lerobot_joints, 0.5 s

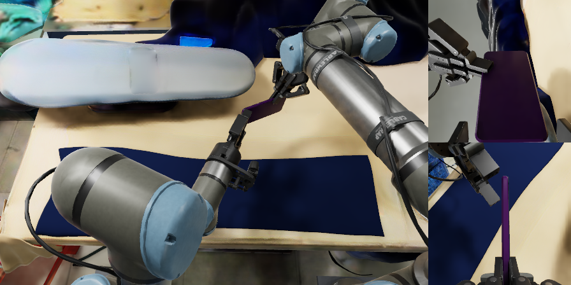R joints -70 -106 -88 -86 122 -103, 522 -121 243, -32 47 -82, 86 51 -4, 9. L joints -116 -117 -139 67 92 94, 457 -37 228, 90 -41 -17, -12 13 -98, 87. Camera 15 5 960, 46 5 -89, 3 -100 -5
{"right_j1.pos": -70.1, "right_j2.pos": -106.2, "right_j3.pos": -87.7, "right_j4.pos": -86.1, "right_j5.pos": 122.0, "right_j6.pos": -103.4, "right_grip.pos": 10, "left_j1.pos": -115.7, "left_j2.pos": -116.5, "left_j3.pos": -139.0, "left_j4.pos": 67.1, "left_j5.pos": 92.4, "left_j6.pos": 93.7, "left_grip.pos": 100}

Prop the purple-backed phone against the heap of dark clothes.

{"right_j1.pos": -72.6, "right_j2.pos": -112.8, "right_j3.pos": -78.4, "right_j4.pos": -97.1, "right_j5.pos": 119.5, "right_j6.pos": -122.1, "right_grip.pos": 8, "left_j1.pos": -88.8, "left_j2.pos": -105.1, "left_j3.pos": -152.4, "left_j4.pos": 67.8, "left_j5.pos": 57.0, "left_j6.pos": 99.6, "left_grip.pos": 100}
